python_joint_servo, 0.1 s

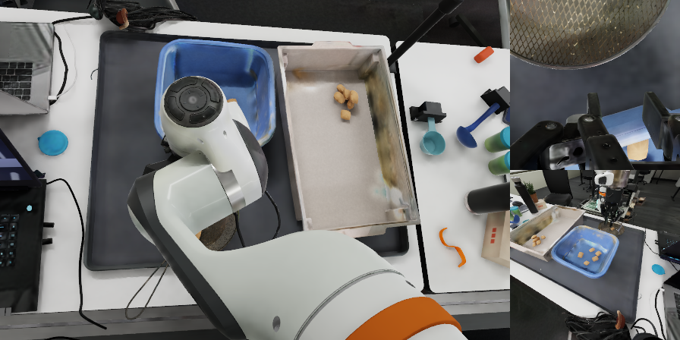R joints -6 4 29 -132 -7 140 48, 489 208 145, 4 0 -100, 37 93 2, 34. Camera 299 200 855, 23 -16 -96, -3 -99 16
arm.servo_j([-0.101, 0.071, 0.511, -2.311, -0.116, 2.435, 0.844])
arm.gripper.move(0.034)

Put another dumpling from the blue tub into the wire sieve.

arm.servo_j([-0.096, 0.203, 0.493, -2.137, -0.177, 2.339, 0.843])
